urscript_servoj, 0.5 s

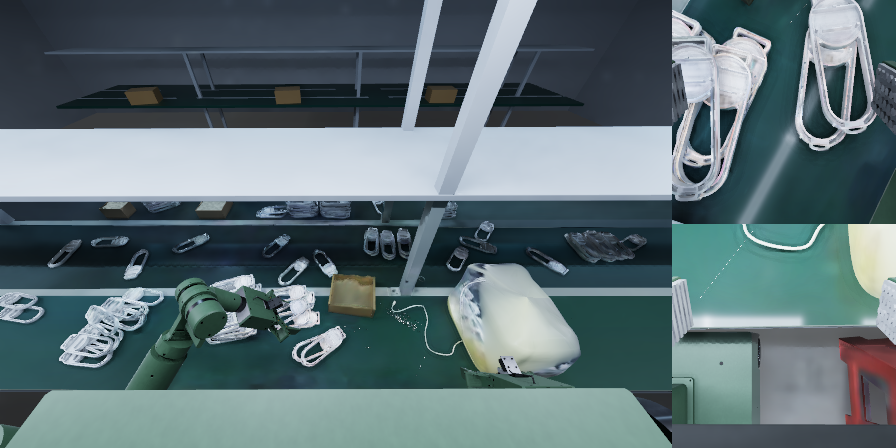R joints 63 -99 56 140 -31 -95 -166, 279 -370 203, 42 0 -91, -1 -100 0, 85. L joints -87 -96 132 -123 -4 97 20, 434 141 180, 24 -44 -87, -88 -48 0, 85. Torso joints 319. Base. Camera 110 0 888, 73 0 -68, 0 -100 -1
servoj([1.1002, -1.7198, 0.9787, 2.4395, -0.5461, -1.6511, -2.8898]) # right
rq_move(0) # right
servoj([-1.5263, -1.6786, 2.3059, -2.1446, -0.0668, 1.6921, 0.3413]) # left
rq_move(0) # left
set_torso([0.319])
set_base([0.000, 0.000, 0.0000])

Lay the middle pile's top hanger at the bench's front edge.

set_base([0.024, -0.005, 0.0000])
